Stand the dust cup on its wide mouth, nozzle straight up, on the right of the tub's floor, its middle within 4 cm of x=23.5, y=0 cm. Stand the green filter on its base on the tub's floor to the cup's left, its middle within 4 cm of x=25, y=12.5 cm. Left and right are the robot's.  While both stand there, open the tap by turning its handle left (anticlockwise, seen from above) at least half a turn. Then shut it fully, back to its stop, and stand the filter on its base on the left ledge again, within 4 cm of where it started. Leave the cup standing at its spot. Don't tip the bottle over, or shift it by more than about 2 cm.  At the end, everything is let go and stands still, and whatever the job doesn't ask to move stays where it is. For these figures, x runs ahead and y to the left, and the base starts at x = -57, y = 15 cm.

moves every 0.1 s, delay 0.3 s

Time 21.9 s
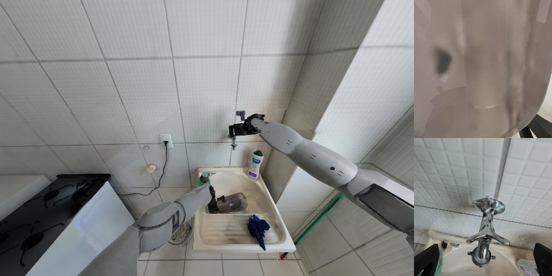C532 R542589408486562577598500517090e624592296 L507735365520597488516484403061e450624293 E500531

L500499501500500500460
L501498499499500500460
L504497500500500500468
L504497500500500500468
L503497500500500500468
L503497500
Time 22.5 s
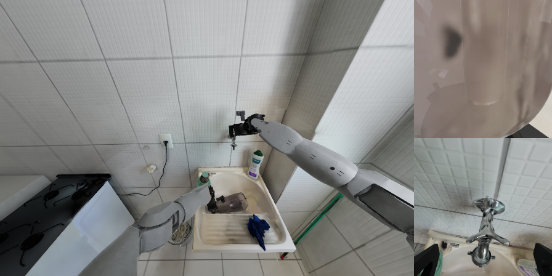C532 R542589408486562577598500517090e624592296 L506736365519597487516484403032e450624293 E500531

L503498500
L503498500
L503498500
L503498500
L502498500
L501498500
L502498500
L502498500
L502498500
L501498501
L501498501
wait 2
L501493502
L504486503
L509472504504501502490
L513458508508502503490
L515447510512504504490
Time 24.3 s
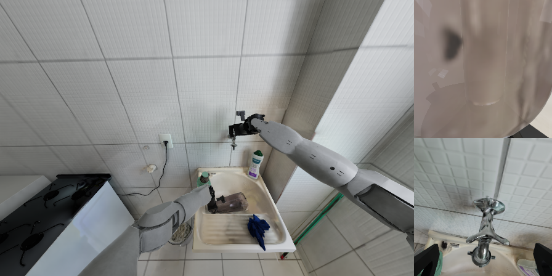C532 R542589408486562577598500517090e624592296 L506735365518598487517484403032e448623293 E500531

L515443512516504506490
L515450510517506507490
L514459508516507506490
L513468509516508506490
L513471508515508506490e496495502
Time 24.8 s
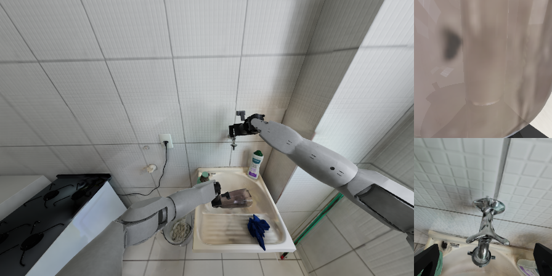C532 R542589408486562577598500517090e624592296 L512712369504599512511511401032e437617296 E500531

L513471510516508507490e498496501
L512472510516508506490
L513473509515509506490
L511472512515510506490
L510475512515510505490
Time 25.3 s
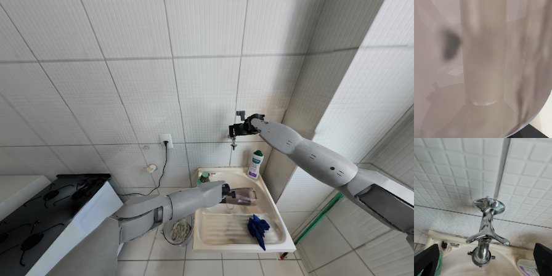C532 R542589408486562577598500517090e624592296 L517702372495593537495537407032e434615297 E500531

L509483505512511506490
L508483505511512507490
L508472516515512506490e496497500
L509465522516513505490e496500498
L508473515514512505490
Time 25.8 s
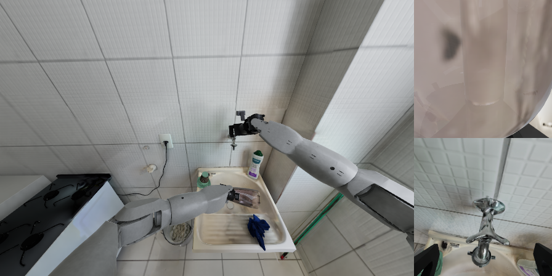C532 R542589408486562577598500517090e624592296 L520694376492581558472554421032e433617295 E500531

L508483508512512506490
L509483509512513507490
L510479512512514507490e496504495
L511475516513514506490e496508492
L510483511512514506490
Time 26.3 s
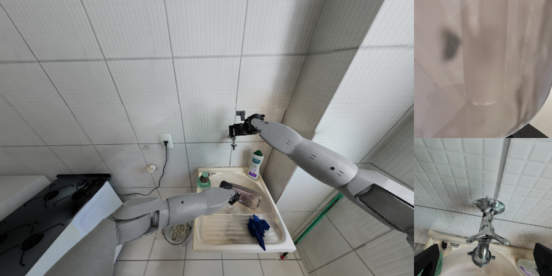C532 R542589408486562577598500517090e624592296 L523685382499563577449566445032e431616296 E500531

L509494504509514507490
L509488508511514507490e495503495
L509480514513514506490e496505493
L509482512512513506490
L508491506510513508490
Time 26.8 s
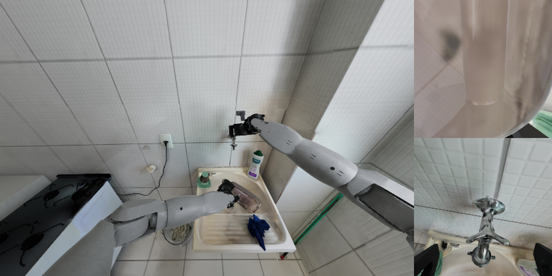C532 R542589408486562577598500517090e624592296 L529678388514547587429566476032e430616294 E500531

L512490505511514509490e499499499
L515487505511513509490e501502498
L516488503511512509490
L516493500510513510490
L518490501510514510490e503499501
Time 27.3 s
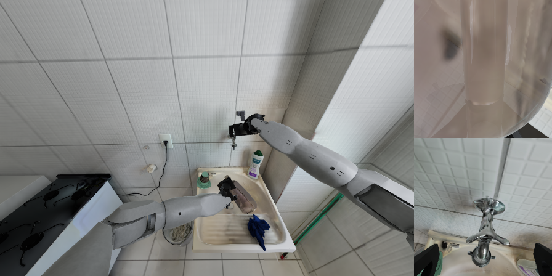C532 R542589408486562577598500517090e624592296 L534672392531531590418556509032e429617293 E500531

L519487503511513509490e505503498
L521489500512511509490
L524496495511510511490
L530496493512509511490e516506500
L533492493513508511490e520511496
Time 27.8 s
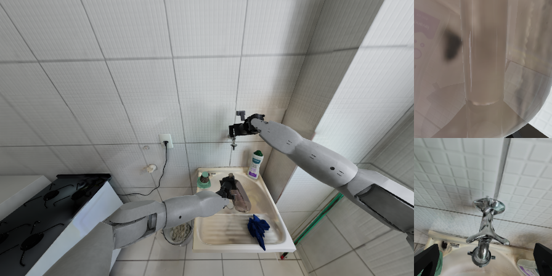C532 R542589408486562577598500517090e624592296 L541671392545522586414535536032e430618294 E500531

L522494495507504505490
L519499493505504505490
L518499494508504507490
L517495498509504507490e512510493
L516495499506503503490e511514489
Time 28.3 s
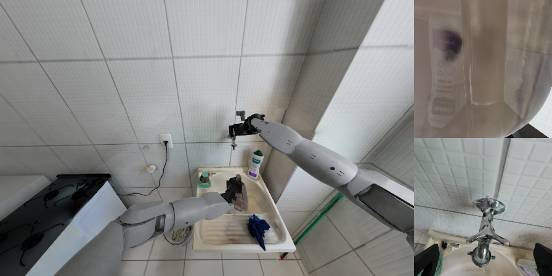C532 R542589408486562577598500517090e624592296 L553672387553517583416514552032e437620294 E500531

L511500498503501501490
L508508494
L505503498
L503501500
L503499502e505506494
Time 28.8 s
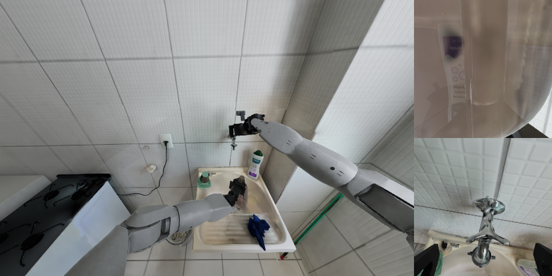C532 R542589408486562577598500517090e624592296 L557674386556514582417500556032e441623292 E500531

L503498501e504506494
L503500500
L503503498
L503500499
L502498500
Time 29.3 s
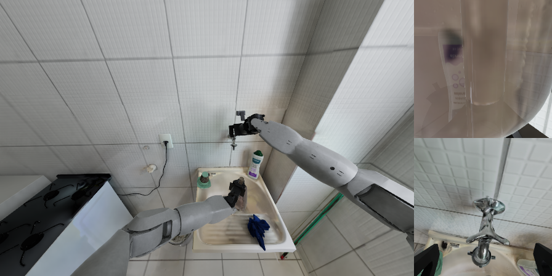C532 R542589408486562577598500517090e624592296 L557676387555513582417500556032e442626290 E500531

L502497500
L502497500
L502497500
L502497500
L502497500
L502498499
L502498499
L502498499
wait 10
L500498500500501500533
L500498500500501500533
L499499500500500500529
L497501502500499501509
L496501502
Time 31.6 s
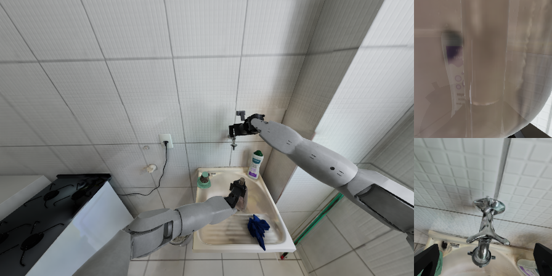C532 R542589408486562577598500517090e624592296 L559676386556512582418501557055e443626290 E500531

L497500502
L497500501
L496499498
L495496495
L490492488
L485490483
L479487478
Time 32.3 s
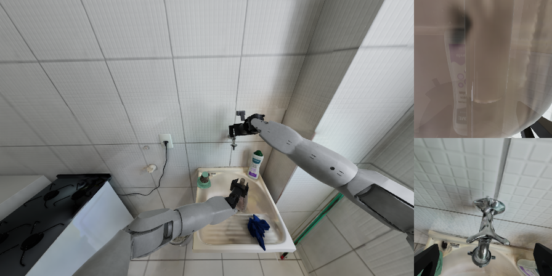C532 R542589408486562577598500517090e624592296 L559675385556512582417501556064e440626289 E500531

L475486477498500502500
L482490486
L477486491496501504507
L469479490492501507507
L459466490489501508512
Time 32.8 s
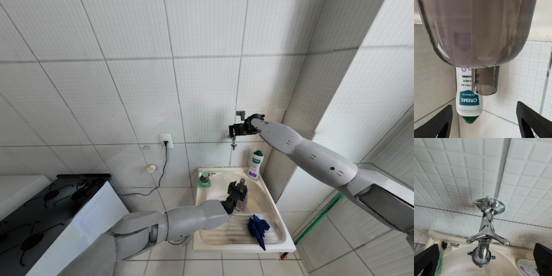C532 R542589408486562577598500517090e624592296 L551669376556514581418502557064e427622288 E500531

L449465497487500511509e448470493
L451469504488500511510e457472494
L458476504489500510506
L471489501491501508500
L473491506492501509500
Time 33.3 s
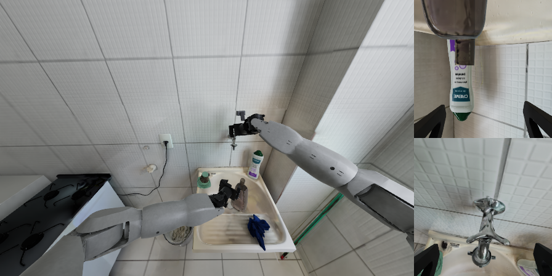C532 R542589408486562577598500517090e624592296 L533656372553538576418500557080e410613287 E500531

L469496512489500512500
L477495512493500508500
L476493518495499508500
L472500518491500512500
L478501513492500509500
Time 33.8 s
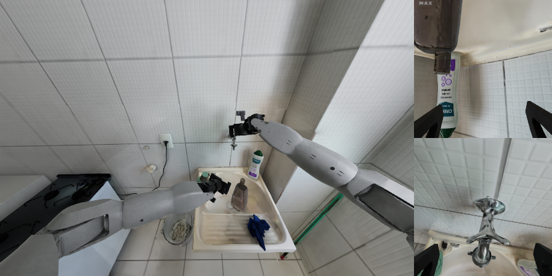C532 R542589408486562577598500517090e624592296 L519655374545560566419497559082e401603288 E500531

L477497517494499509500
L472501517490500511500
L479500514493500508500
L480497517495499508500
L482500512492500509500
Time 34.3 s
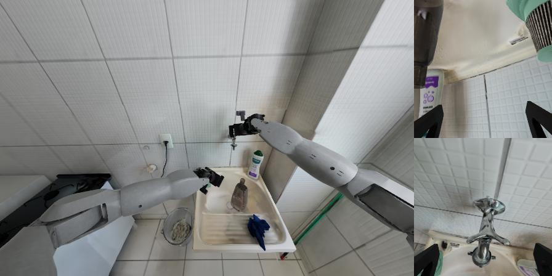C532 R542589408486562577598500517090e624592296 L507657381533577555420491560082e400596291 E500531

L480501513492500509500
L489497509497500505500e503482510
L492497507497500504500e503481510
L492497507496501505500
L491495510497500504500
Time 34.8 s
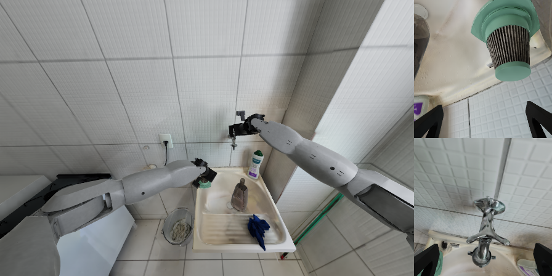C532 R542589408486562577598500517090e624592296 L497658387521586547421487560082e402590295 E500531

L492496508498500503500
L493500505497500503500
L495501503497500503500
L496500503498500503500e504489506
L496500502498501503500e503488506
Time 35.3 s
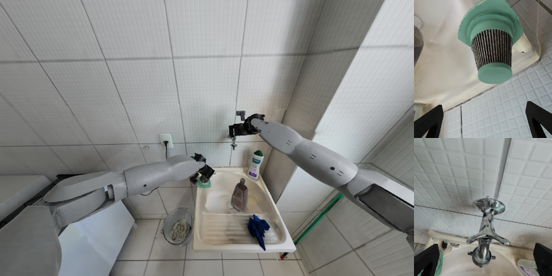C532 R542589408486562577598500517090e624592296 L493657391516589542422485561082e403585299 E500531

L496495505498501502500
L498494505
L499496503
hold
hold
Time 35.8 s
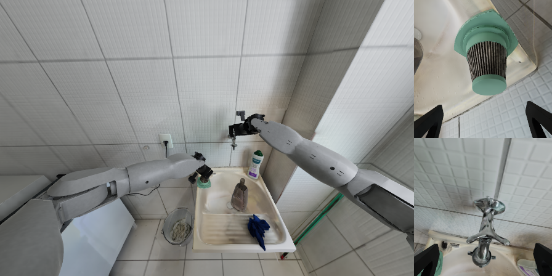C532 R542589408486562577598500517090e624592296 L490659391513592538423485562082e404583300 E500531

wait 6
L500505501
L500511504500499501500
L499518507
L500525506
L500519503
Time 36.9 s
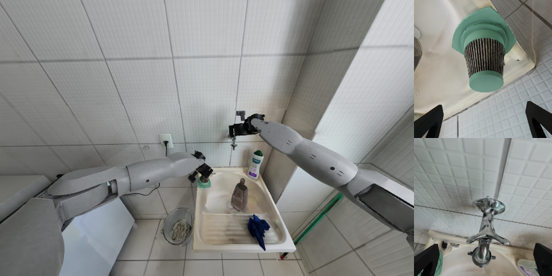C532 R542589408486562577598500517090e624592296 L490659393512592538423485562082e405583301 E500531

L501515504
L502514506
L502510506
L502509504
L501510503e506511499
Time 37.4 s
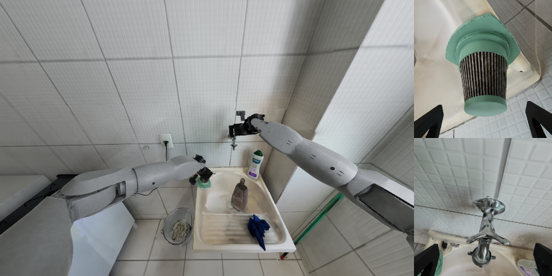C532 R542589408486562577598500517090e624592296 L490669395512592537423485561082e409586302 E500531

L501510503e506512498
L501511500
L501508500
L501505502
L501505503
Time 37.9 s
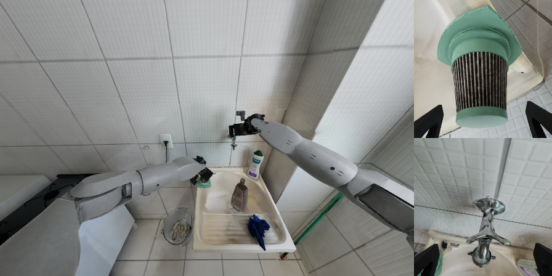C532 R542589408486562577598500517090e624592296 L491674397512592538422485561082e412589302 E500531

L501506503
L501503501
hold
hold
hold
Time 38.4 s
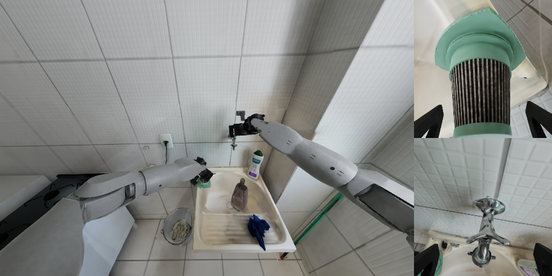C532 R542589408486562577598500517090e624592296 L491676398512592538422485561082e414591303 E500531

L500500500500500501492
L500500500500500501492
L501500500500500500485
L500499500500500500485
L499499500500500500485
L499499500500500500485
